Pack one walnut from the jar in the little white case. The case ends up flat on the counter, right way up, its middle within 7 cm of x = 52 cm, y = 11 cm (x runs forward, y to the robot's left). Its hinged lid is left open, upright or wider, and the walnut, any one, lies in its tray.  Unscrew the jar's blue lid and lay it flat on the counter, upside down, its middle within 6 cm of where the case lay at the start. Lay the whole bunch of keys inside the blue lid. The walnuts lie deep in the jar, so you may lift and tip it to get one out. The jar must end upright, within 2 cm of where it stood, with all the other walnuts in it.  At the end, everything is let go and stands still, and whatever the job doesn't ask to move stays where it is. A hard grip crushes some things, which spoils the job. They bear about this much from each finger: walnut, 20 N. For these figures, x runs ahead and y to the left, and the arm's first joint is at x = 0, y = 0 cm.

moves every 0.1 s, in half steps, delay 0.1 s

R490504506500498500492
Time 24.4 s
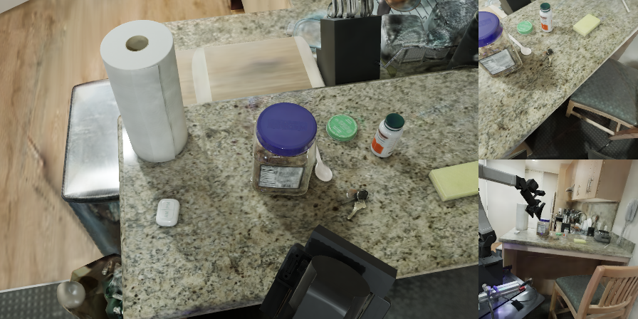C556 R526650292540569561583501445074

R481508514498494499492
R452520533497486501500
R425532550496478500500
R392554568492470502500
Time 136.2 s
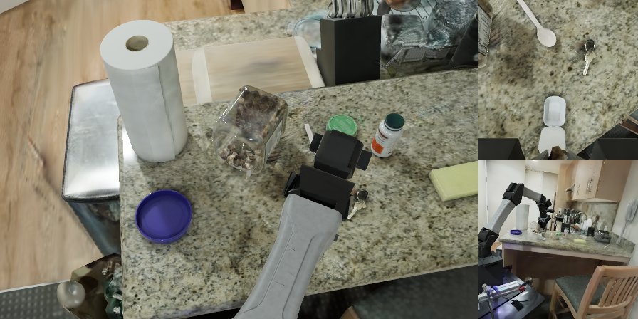C556 R530677332518590539591500459022

R496504503
R497504501
hold
hold
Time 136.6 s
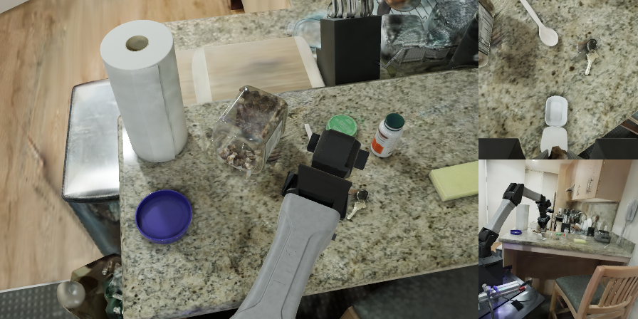C556 R530677333518590539591500459022

hold
R501510503496504503500
R502518505491508504500
R508532523488512505500
R512540536488514505500
R512538536494514503500
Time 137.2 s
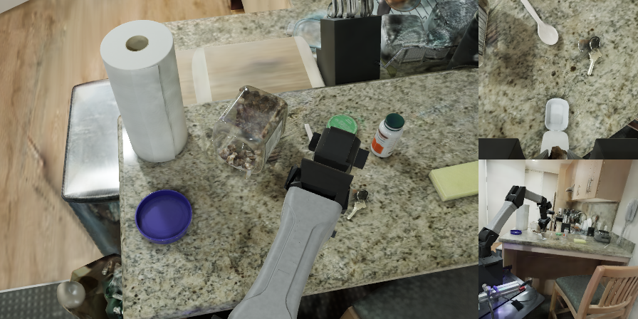C556 R531682337516592535591501458022

R511532526496512500500
R508524514498510499500
R512516516502508496500
R513518514503508495500
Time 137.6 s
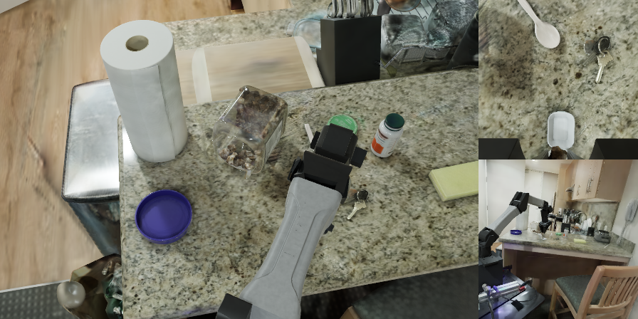C556 R531689340514594532590502456022

R514522517505508496500
R514528517506508494500
R515534515506506494500
R514540512503506495500
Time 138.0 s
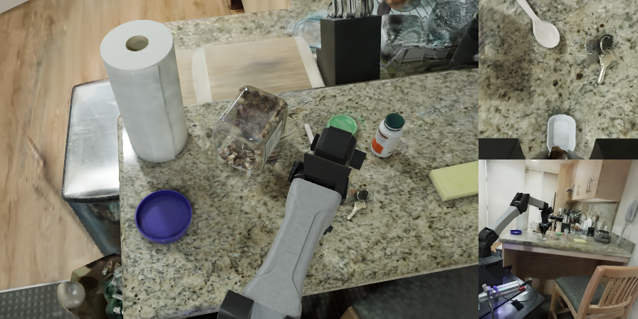C556 R531692340514594532589502455022

R515538515504506493500
R515534515506506494500
R511536508503506495500
R512526507503506495500
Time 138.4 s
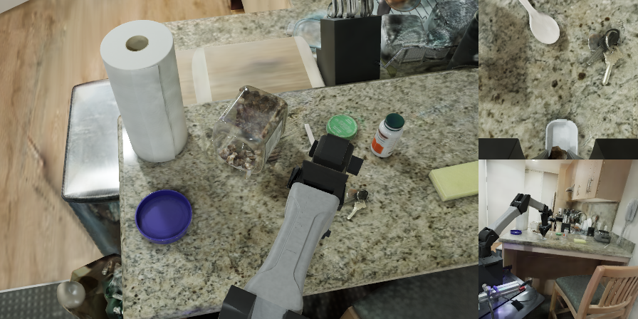C556 R531697340514594531589502455022

R513516509503506495500
R513508509504506493500
R513506509504506493500
R513506509504506493500
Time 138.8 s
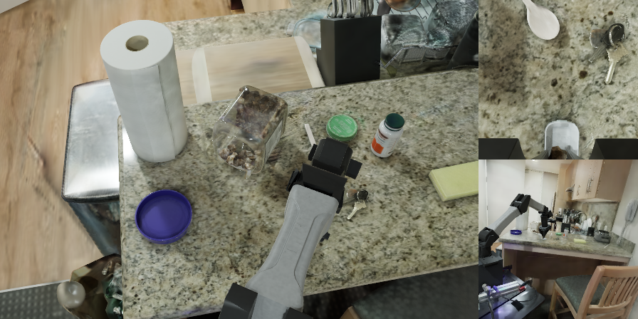C556 R531698340514594531589502455022

R511506508503506495500
R511506506503506495500
R508506502500504496500
R504506500
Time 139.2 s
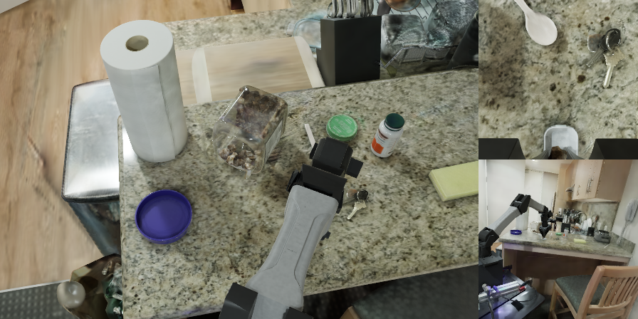C556 R532699341516593532589501454022

hold
hold
hold
R500500500500500500514
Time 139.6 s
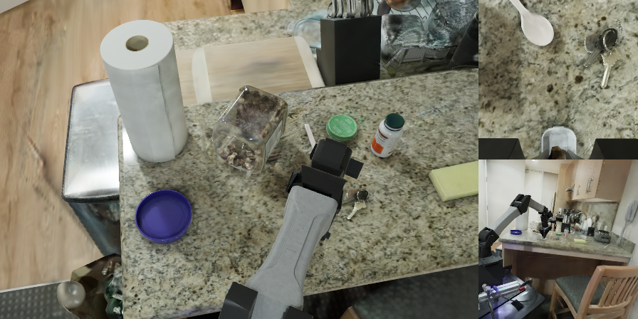C556 R532699341517593532588500453022

R500500500500500500508
hold
R500500500502500501495
hold
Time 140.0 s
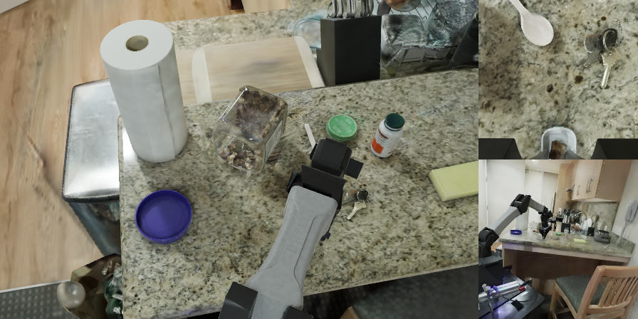C556 R532699341517593532588500453031

hold
hold
R500496500
R500494500
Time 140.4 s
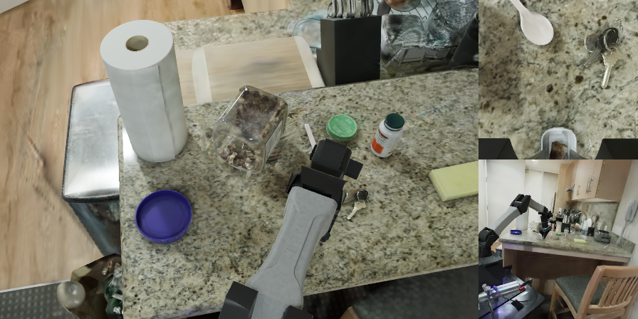C556 R532700341517593532588500453029

R497484494496500503500
R494472485494500503500
R493442483
R493416483496498503500
R499390497511488492500
R502374508523476483500
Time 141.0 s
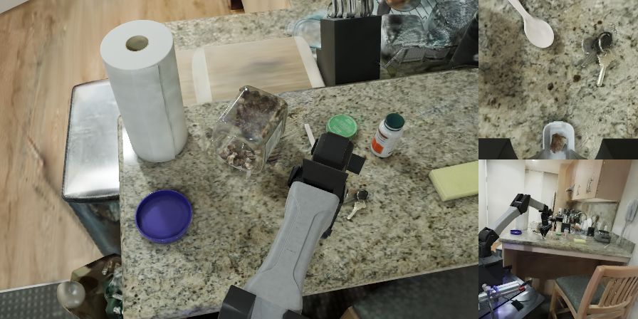C556 R532693342518593532588500453029

R494356494535460474500
R489330492550446463500
R477330504558436457505
R473338529566430454505
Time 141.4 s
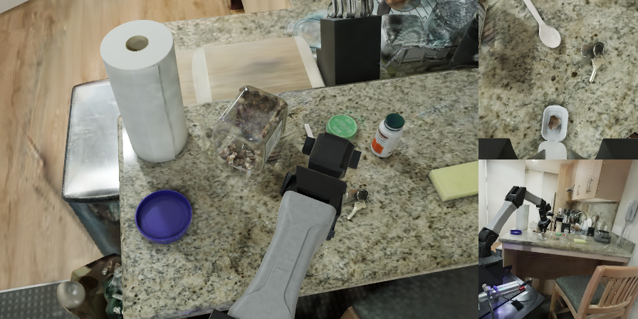C556 R530679334520587545595493469031

R462378557564428453500
R448416565560426453500
R440444572556426453500
R435452574555426450500
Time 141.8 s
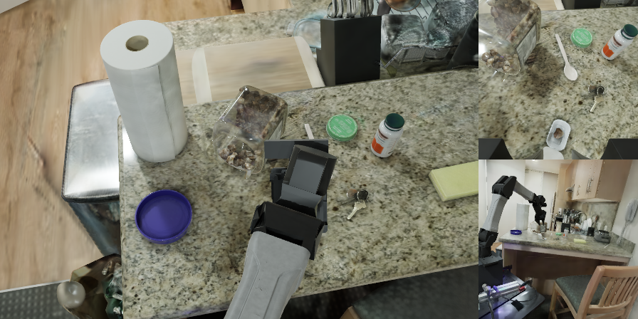C556 R523672339517570570598479498034

R434440575558428448500
R435426576562430445500
R435414574566432443500
R435412572569434440500
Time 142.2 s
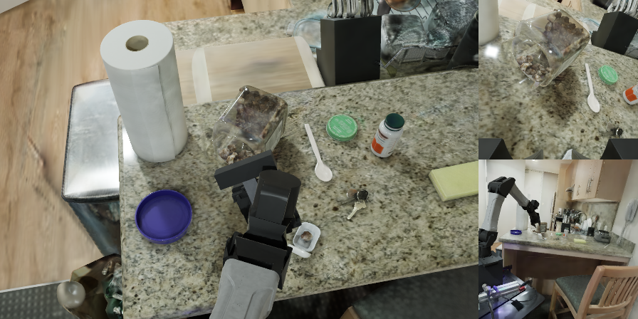C556 R513677346504554584588459523034

R432414565570436438500
R431416563570438438500
R430424562571442436500
R426440560570444438500
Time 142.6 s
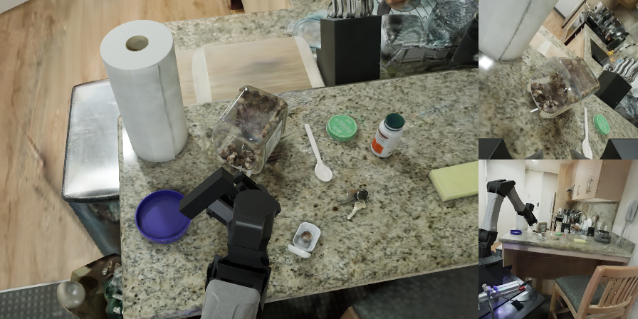C556 R504672353489530595566431530034

R425466553566448438500
R423478545562450436500
R425476541564454437500
R424470538569456437500
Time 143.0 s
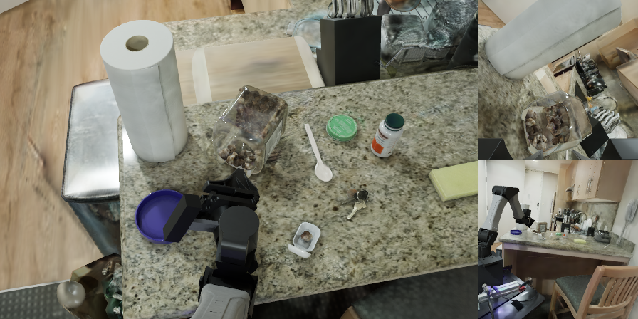C556 R494675361472512595539410522034

R430474537563460443500
R435474535557464449500
R452462533546472461500
R464456528538480473500
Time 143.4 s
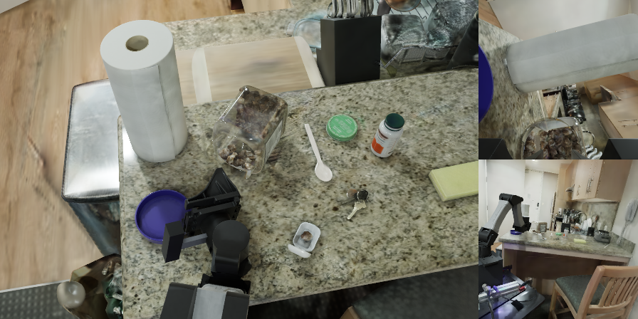C556 R486681365458501591516402509034

R476454519527486483500
R482462513520490488500
R486472508514492492500
R486478508511492492500
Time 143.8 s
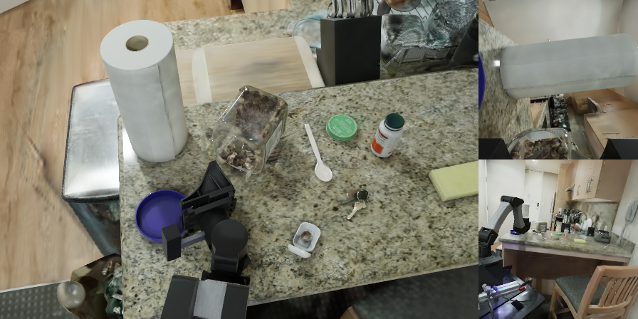C556 R485678367456496590511401501034

R486480508508492493500
R488482509508494493500
R489486508507494495500
R493492505504496497500
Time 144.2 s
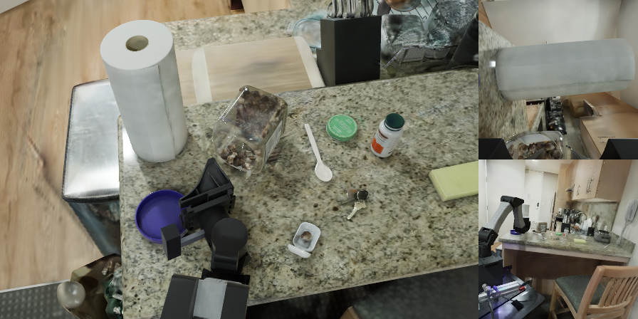C556 R484675368454494588509400498034

R495500502
hold
hold
hold
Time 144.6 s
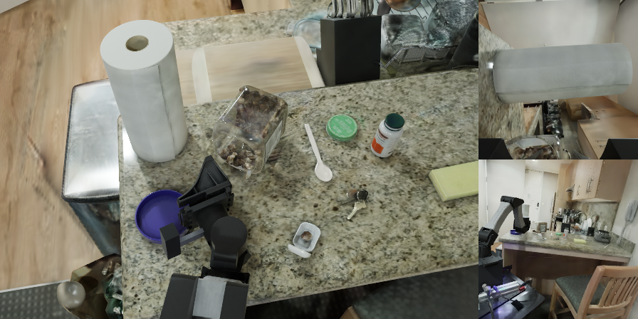C556 R483675368452493588508400497034

R508506511497500501500
R513510523496500500500
R522510539
R533516548493502501500
R537522545490502501500
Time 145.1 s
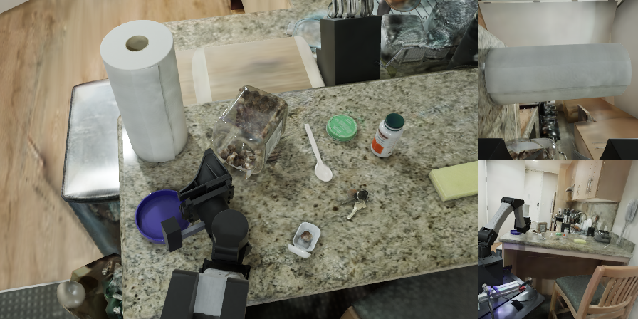C556 R483673373451490587508401493034

R540530540487502502500
R544534536486504504500
R544532536486504504500
R542528532487504502500
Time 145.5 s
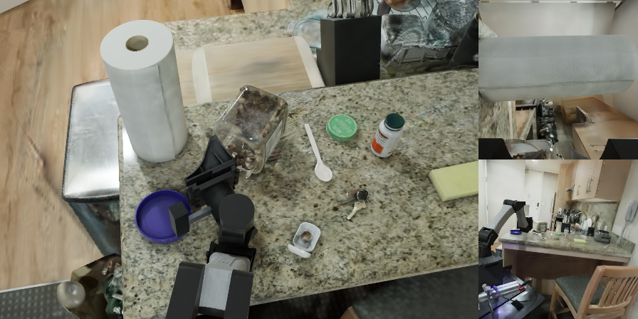C556 R485673380450490586507401492034

R544526529489506503500
R542526519489506503500
R538528510489508503500
R535526503486508504500
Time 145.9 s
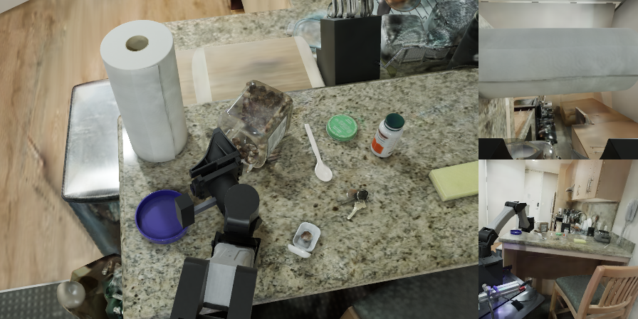C556 R487673383449490586507401492034

R533526502486508504500
R533526502486508504500
R533524502489508503500
R527518501492506502500
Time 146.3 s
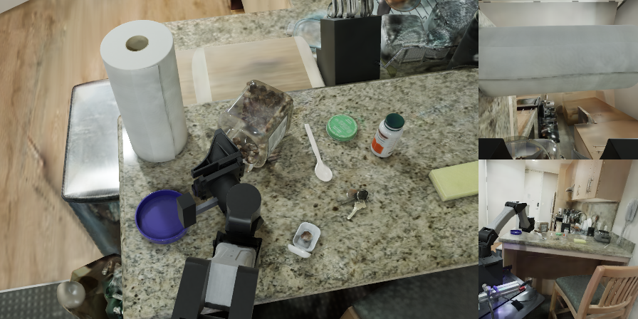C556 R489675383450492586508400495034

R516510500495504502500
R504506500
hold
hold
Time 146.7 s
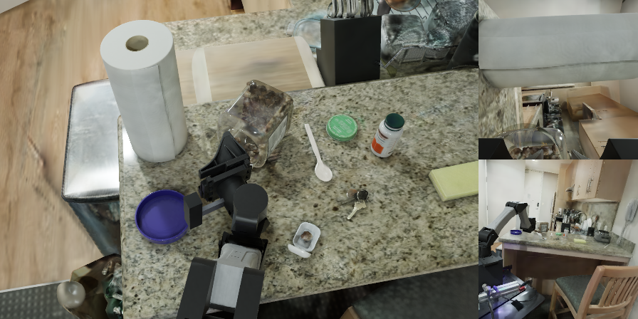C556 R491677383452494587508400498034

R497498501
R497498501
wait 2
R500498500502500501466
R500498500502500501466
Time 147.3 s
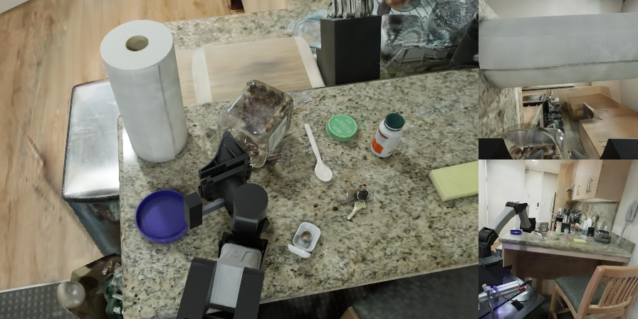C556 R491677383452494587508400498020

R500498500502500501481
R500508500
R500508500
R500508500
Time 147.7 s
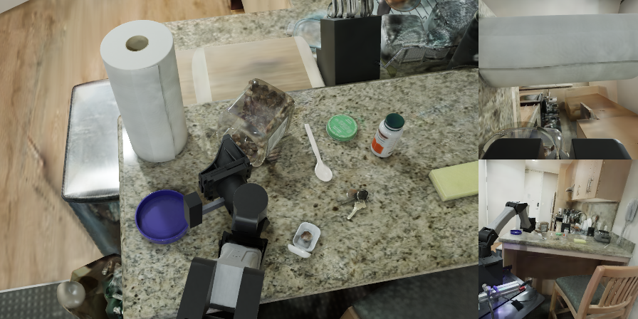C556 R491675383452493587507400496003

R498508499
R498508499
R498508499
R498506499
R500506500
R500506500
R500506500
R498506499
R498506499
R500506500
R500506500
R500506500
R498506499
R498506499
R498506499
R500506500
R500506500
R500506500
R498506499
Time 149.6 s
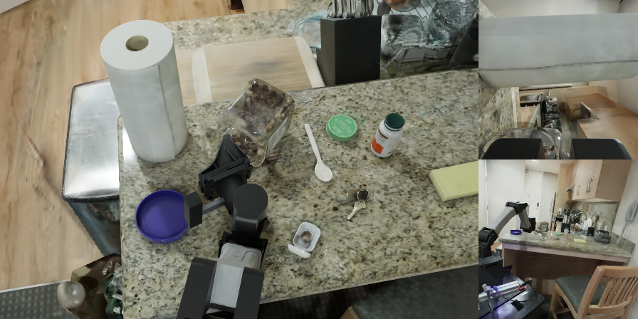C556 R491675383452492587508400496003

R500506500
R500506500
R500504500
R500504500
R500504500
R500506500
R500504500497500501530
R500504500498500499530
R500502500498500499525
R500480500506500497500
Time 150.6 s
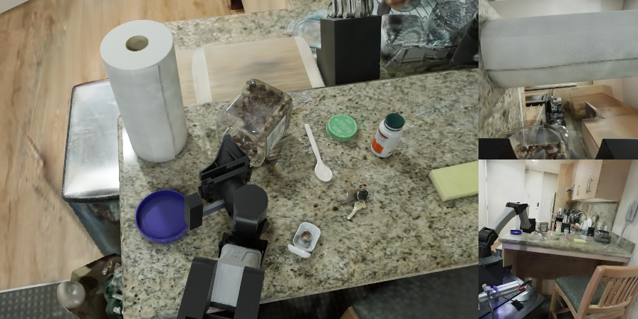C556 R491679383452495588510400500035

R500474500506502497500
R500474500506502497500
R500476500506500497500
R503478499
R510478503505510498500
R516476509504520500500
R522478514504532502500
